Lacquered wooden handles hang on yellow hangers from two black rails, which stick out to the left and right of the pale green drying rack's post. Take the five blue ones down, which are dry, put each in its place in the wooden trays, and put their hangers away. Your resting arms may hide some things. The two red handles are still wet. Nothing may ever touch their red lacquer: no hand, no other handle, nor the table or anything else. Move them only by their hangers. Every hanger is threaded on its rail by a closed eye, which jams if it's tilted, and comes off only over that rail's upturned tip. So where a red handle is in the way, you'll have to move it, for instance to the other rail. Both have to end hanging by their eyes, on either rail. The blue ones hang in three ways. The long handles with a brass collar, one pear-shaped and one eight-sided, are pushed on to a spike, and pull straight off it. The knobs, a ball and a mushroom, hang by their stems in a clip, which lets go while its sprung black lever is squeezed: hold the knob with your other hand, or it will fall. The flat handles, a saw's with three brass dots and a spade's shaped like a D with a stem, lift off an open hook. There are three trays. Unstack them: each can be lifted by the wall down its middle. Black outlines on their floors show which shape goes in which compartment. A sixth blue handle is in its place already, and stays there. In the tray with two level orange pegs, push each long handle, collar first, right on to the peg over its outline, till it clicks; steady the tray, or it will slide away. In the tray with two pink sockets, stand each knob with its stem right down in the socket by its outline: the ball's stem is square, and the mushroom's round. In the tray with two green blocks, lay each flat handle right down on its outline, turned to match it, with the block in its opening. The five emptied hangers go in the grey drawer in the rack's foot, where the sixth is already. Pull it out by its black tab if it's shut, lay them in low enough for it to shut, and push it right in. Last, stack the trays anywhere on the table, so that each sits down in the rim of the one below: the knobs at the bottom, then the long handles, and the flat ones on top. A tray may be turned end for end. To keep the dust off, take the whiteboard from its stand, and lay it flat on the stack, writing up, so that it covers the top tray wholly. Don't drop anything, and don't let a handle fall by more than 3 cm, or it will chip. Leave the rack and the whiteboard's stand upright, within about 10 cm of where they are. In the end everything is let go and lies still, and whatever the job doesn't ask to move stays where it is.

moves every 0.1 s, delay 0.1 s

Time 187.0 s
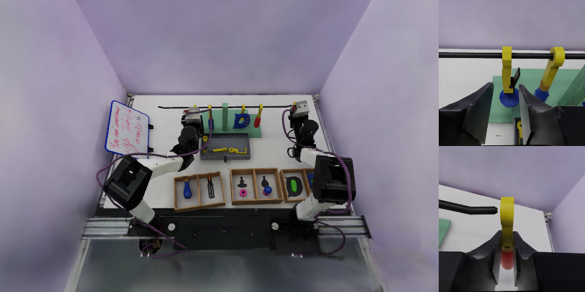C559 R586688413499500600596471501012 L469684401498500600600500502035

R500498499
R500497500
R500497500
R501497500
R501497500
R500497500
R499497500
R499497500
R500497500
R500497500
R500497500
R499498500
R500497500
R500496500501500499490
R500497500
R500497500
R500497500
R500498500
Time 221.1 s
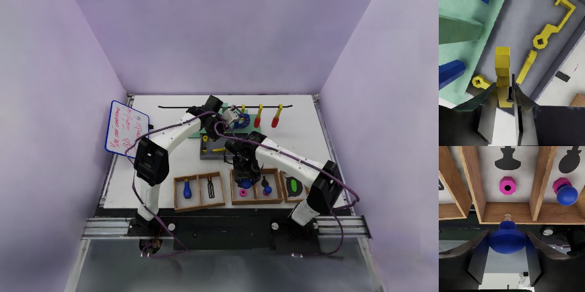C559 R525705327502600501600498504046 L497709390540587530544511411021

L489518494502517531490
L488517494502517532490
L488516495502517532490
L488518496502518532490
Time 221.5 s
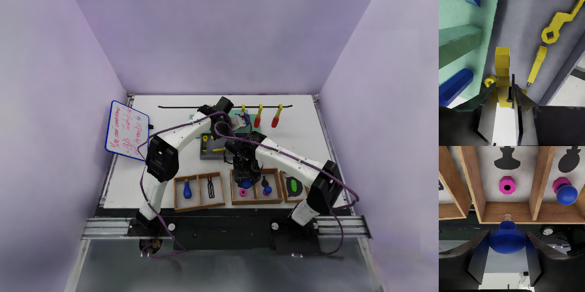C559 R525705327503600501600497504046 L498712392525592531527524407021

L487521496502517532490
L486531497501514527490
L486540497500510522490
L486534496499507516490
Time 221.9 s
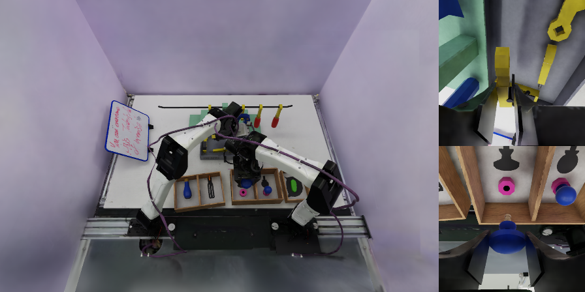C559 R525705327503600501600497504046 L498719394509594533509532406021

L488535495498505512490
L491535494498504509490
L493527493498503508490
L493522491498503508490
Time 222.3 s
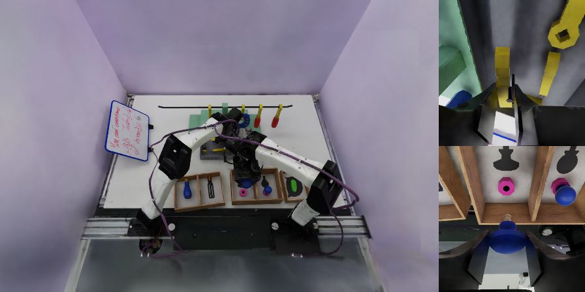C559 R525705327503600502600497504046 L497726395505594533504533406021

L493514491498503508490
L492510491498502508490
L491509490497502508514
L491510489497502508513
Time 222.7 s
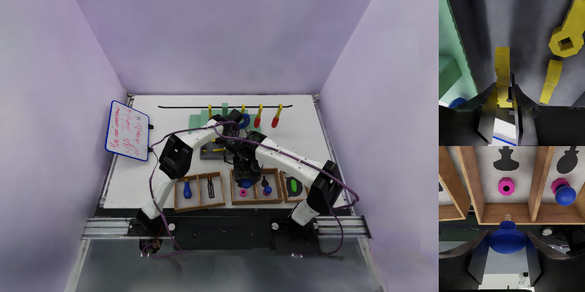C559 R525705327503600502600497504046 L498728396505594534504533406021

L491510489497502507512
L492509489496502506500
L495506491497501504500
L497502495498501502500
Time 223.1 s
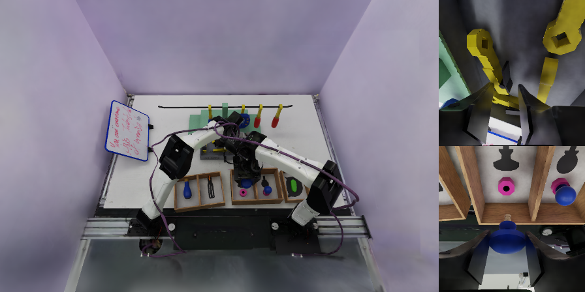C559 R525705327503600502600497504046 L496730394501594533501533406033

L498491497
L499483497
L500476497
L502476499
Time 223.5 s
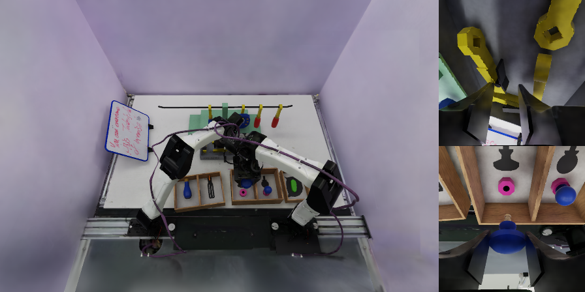C559 R525705327503600502600497504046 L494731392498595530499530405033

L504473501502499498500
L505472502502499497500
L505472503503499497500
L505473503503499496500
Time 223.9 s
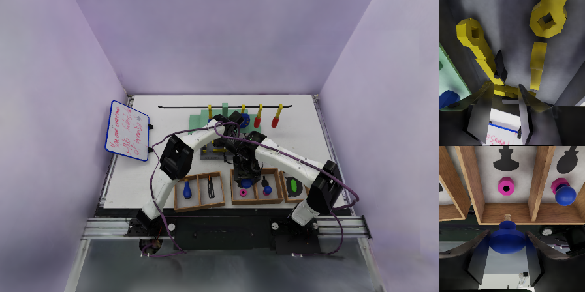C559 R525705327503600502600497504046 L494727391497596529498529404033

L504475502503499496500
L504474502503499496500
L506471503503499496500
L507471505504499495500
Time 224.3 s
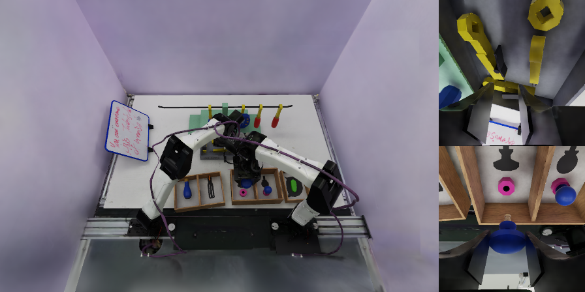C559 R525705327503600502600497504046 L493726391496596528498527404033

L507475505504499495500
L504482503503499496500
L504484502503499496500
L504483503503499496500
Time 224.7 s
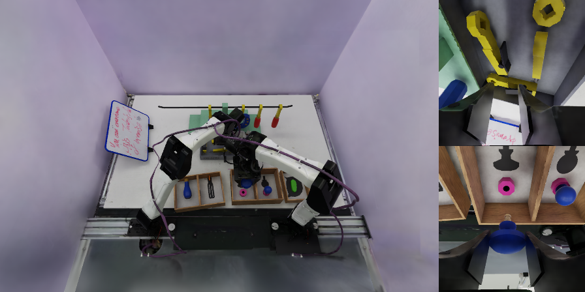C559 R525705327503600502600497504046 L494723391496596528498528404033

L505484503503499496500
L505484503503499496500
L504486503503499496500
L502490501502499497500
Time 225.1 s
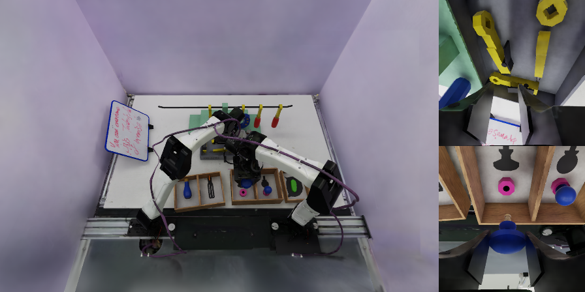C559 R525705327503600502600497504046 L495722392497596529498529404033

L501494500
hold
L501504500
L501506500
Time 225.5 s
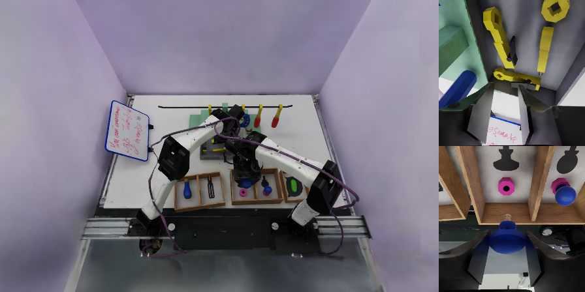C559 R525705327503600502600497504046 L495718392499595532500532405033

L501505500
L501505500
L500505500
L500505500
L500505500
L500505500
L500505500
L499505500
L499505500
L499505499
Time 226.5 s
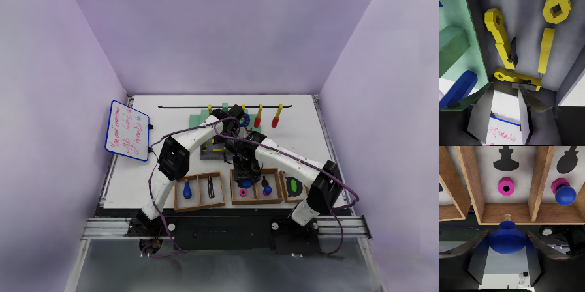C559 R525705327503600502600497504046 L495718392500595532500532405033

L499504499
R499512500501499502490 L498501500502497497500
R498524501502499504490 L497497500506494492500
R499535500501499503490 L497491501509490487500
R498538500501500503490 L500474505515488481500
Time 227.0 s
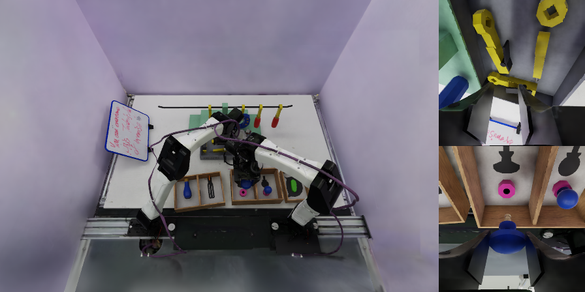C559 R526709327504600501600496504046 L493723390498595530502531405033

R495535503502499504490 L507459514520486475500
R494535503503499505490 L507457517522485473500
R495526503502499504490 L505462518521484473500
R495517502501499503490 L503468518520483474500
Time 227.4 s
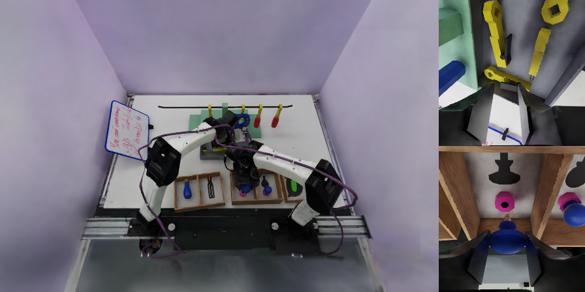C559 R526718327503600502600497504046 L493719389507591541516539409033

R495508502 L502470518519483475500
R497506500 L503467518520483475500
R500506499 L503464519520484475500
R500506498 L501462519521483475500
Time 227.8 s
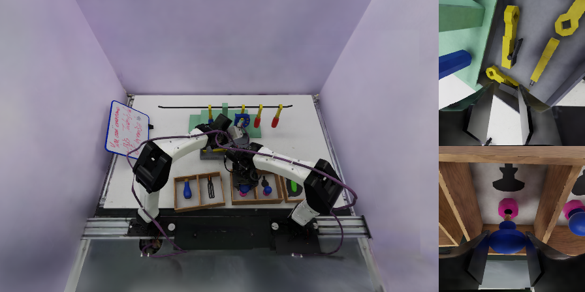C559 R525720328500600504600500504046 L492716389519582555538546419033

R501506497 L500460520522482475500
R502505497 L498460520522481475500
R501502498 L497460520522481475500
L497459520522481475500
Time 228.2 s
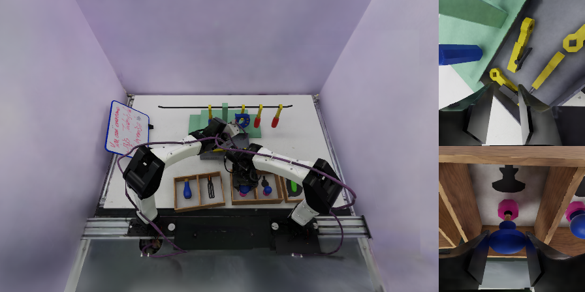C559 R525722327500600503600500505046 L492712390524569568556547432033

L497458519522481475500
L497457518522481474500
L497457517523481474500
L497456516523482474500
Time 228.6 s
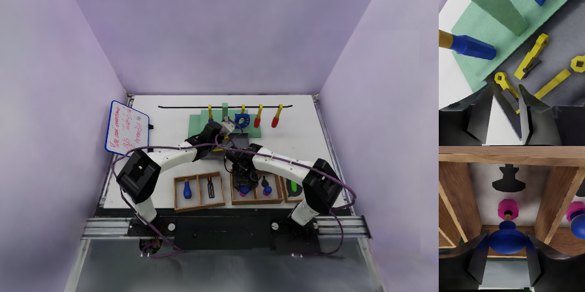C559 R525722327500600503600500505046 L490709391524555580573543448033

L497456515523482474504
L497455514523482474505
L498454512523482474500
L497453511523482473500
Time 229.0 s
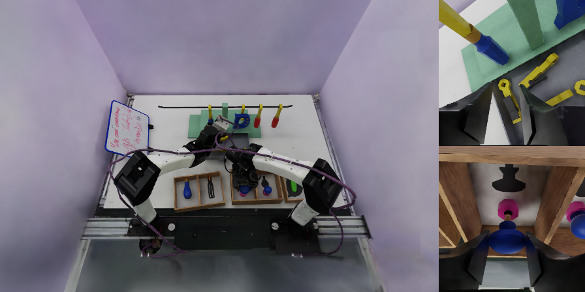C559 R525722327500600503600500505046 L489705394520539590587536465037

L495453510523482473500
L494455509522481473500
L493457509522481473500
L493460509521481474500
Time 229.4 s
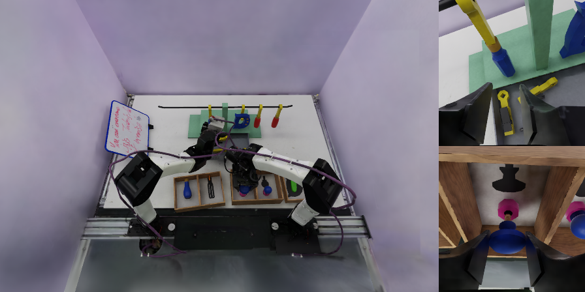C559 R525722327500600503600500505046 L488698395513520597596522483037

L493470512516485479500
L493480514511489485500
L494485514508492490500
L496485514507494493500
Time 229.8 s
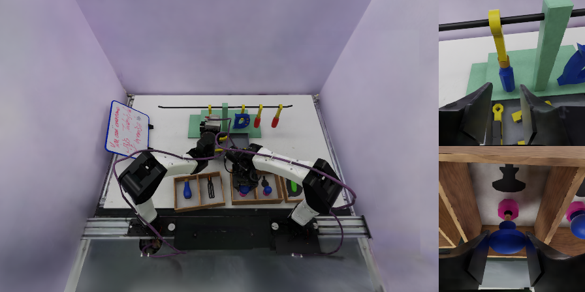C559 R525722327500600503600500505046 L488693397505507600599509495037

L496484516506495493500
L496482518506495493500
L496479519506495493500
L496480516506496494500
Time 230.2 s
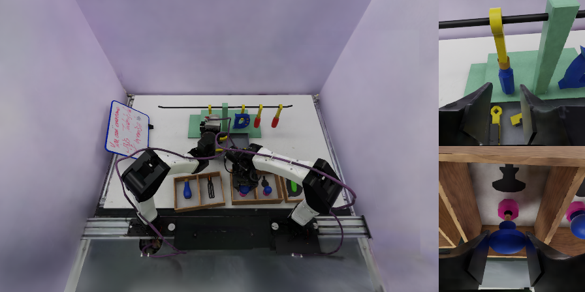C559 R525722327500600503600500505046 L487694399502506600600506497037

L497482512506496495500
L497483510505497495500
L497484510505497496500
L497484509505497496500
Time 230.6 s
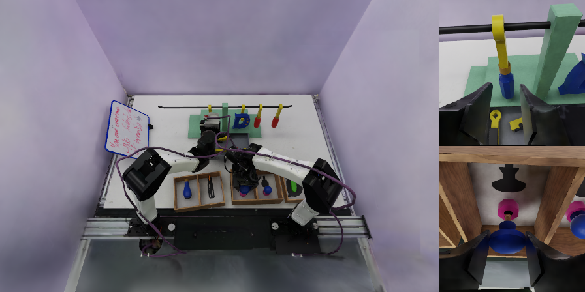C559 R525722327500600503600500505046 L487693400502505600600505498037

L497484509505497496500
L497485508504497496500
L497489505503498497500
L498495502
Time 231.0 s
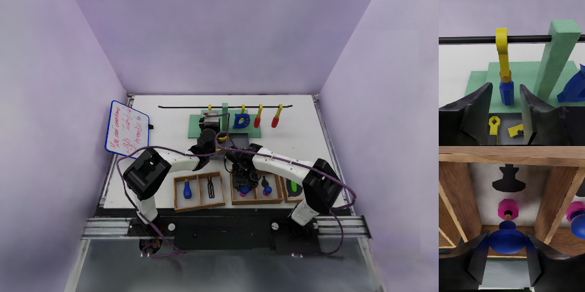C559 R525722327500600503600500505046 L487690402500502600600502499037

hold
hold
hold
hold
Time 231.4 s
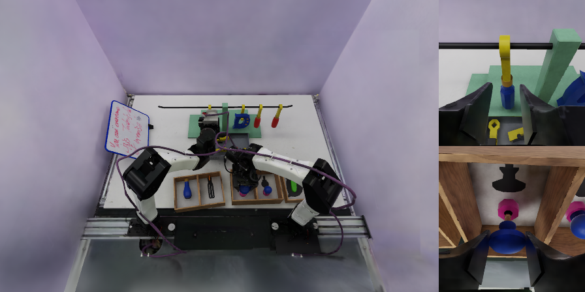C559 R525722327500600503600500505046 L487689403499500600600500501037

L500502499
L500502499
L500502499
L500502499
hold
hold
R499501501 L500502499
R499502501499501499490
R499502501
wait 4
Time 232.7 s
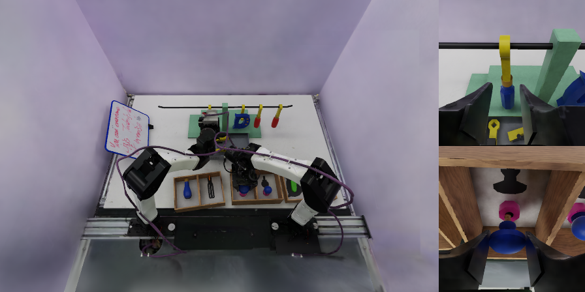C559 R524722327501600502600499505046 L486689403499500600600500501037

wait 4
R501501499
R501502499500501499490
R501502499
R502502499
R502502499
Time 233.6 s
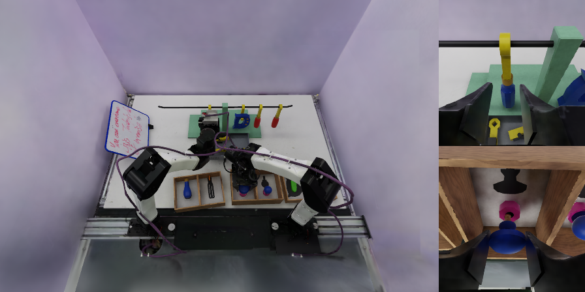C559 R524722327501600502600499504046 L486689402499501600600501501037

R502502499
R502502499
R502502499
R502502499
R502502499
R502502499
R502502499
R502502498
R502502498
R501501499
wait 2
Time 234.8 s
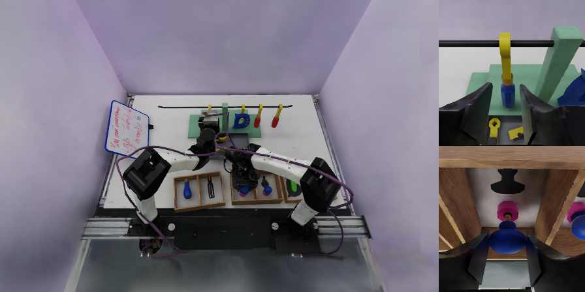C559 R525723327502600502600498504046 L486689402499501600600501501037

hold
R500502500499500499490
R500504500499500498490
R501506499498500497490
R501506499498500497490
R501504500
R501502500
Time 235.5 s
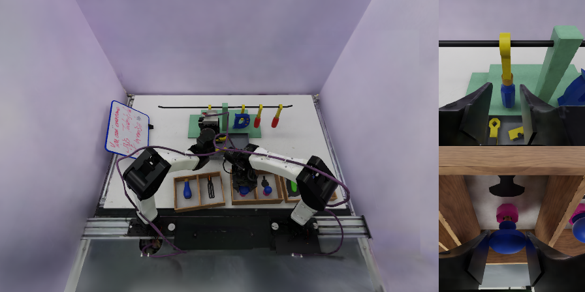C559 R525725327504600500600496503046 L486689402499501600600501501037

R501501500500499500490
R500502500
R500504500501499501490
R499506500502499502490
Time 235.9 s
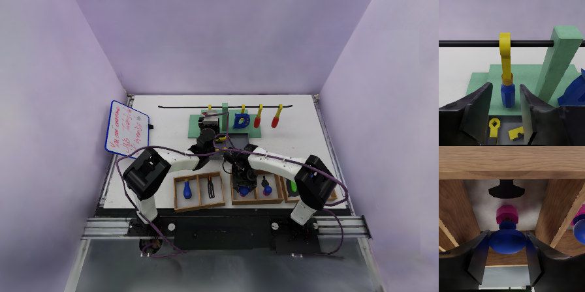C559 R525726327504600500600496503046 L486689402499501600600501501037

R500505500
R499502501
hold
hold
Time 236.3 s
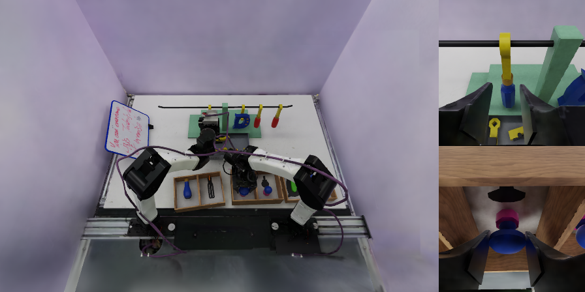C559 R525728327504600500600496503046 L486689402499501600600501501037

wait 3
R500498500
R500498500
R500498500
R500498500
hold
hold
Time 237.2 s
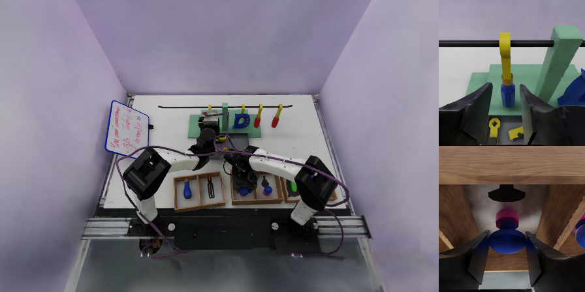C559 R525727327503600501600497503046 L486689402499501600600501501037

hold
hold
R500503500 L500498508500500500494
R500507500499499500490 L500497516500499500494
R500506500 L500496522500499500492
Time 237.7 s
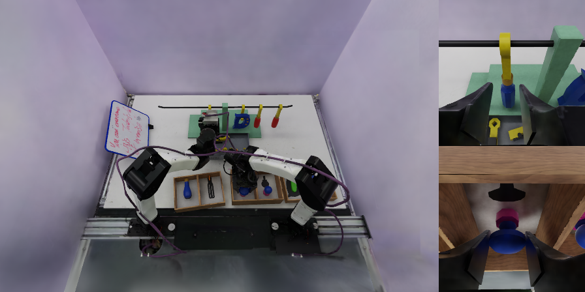C559 R525727327503600501600497503046 L486689403499501600600501501034

R500505499 L500496528
R500504499 L501503528
R500504499 L502511525498500502500
R500504499498500499514 L503512518498501503500
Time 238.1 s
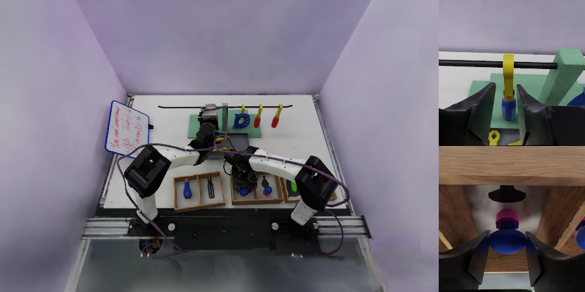C559 R525728327503600502600497504046 L485685407497498600600499503029

R500504499498500499514 L503509513
R500504499498500499514 L503506509
R500504499 L502505509
R500503500 L502505509
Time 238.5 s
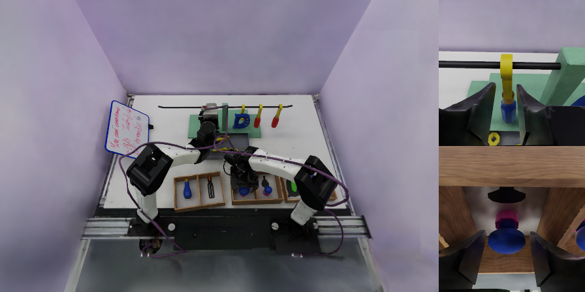C559 R525728327503600501600497504059 L486687410498500600600500502029

R499501500 L501505507
L500504504
R498484499 L500502501
R498469500
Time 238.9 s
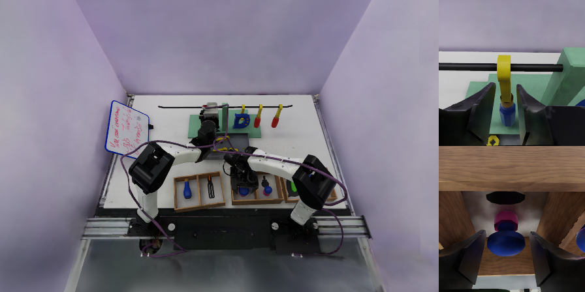C559 R525729327504600500600496505059 L486689412498500600600501502029

R497467501
R496457503504498504500
R498453502507496506500
R500460501506496505500
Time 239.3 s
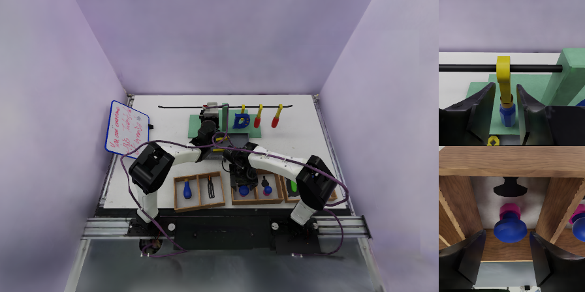C559 R524722328503600501600497505059 L486689412498500600600501502029

R497468506511493508500 L500500500499500500472
R496479509514490510500 L500500500500500500472
R494484513518487512500 L500500500500500499482
R492486517521486514500 L500500500500500499490
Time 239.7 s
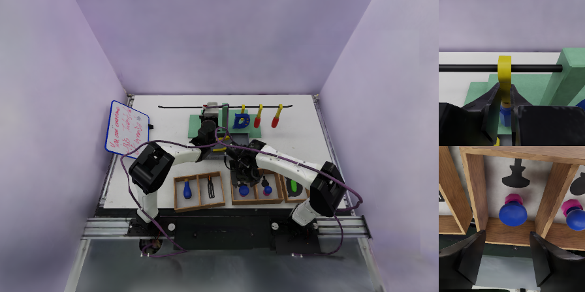C559 R523714328495599509599504511059 L486689412498500600600502502012

R488486521523485515500 L489499498
R485487524524485516500 L478499497
R483486525525485517500 L465499497500501499506
R482484526525485518500 L453499497
